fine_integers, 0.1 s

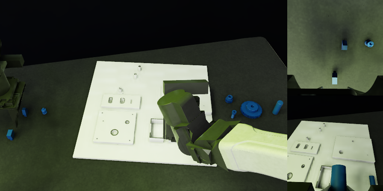R 295 -149 94, 84 -10 -53, -13 -99 -2, 29. L 408 289 62, -1 0 -100, -15 -99 0, 48. Camera -131 12 717, 65 -12 -75, -19 -98 0
29485,-14878,9393,27026,-1925,15064,2929,40755,28905,6212,-31295,2423,163,4848

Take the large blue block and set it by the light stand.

28617,-11752,10608,26931,-682,15918,0,39072,26293,10855,-31306,1171,-750,4851
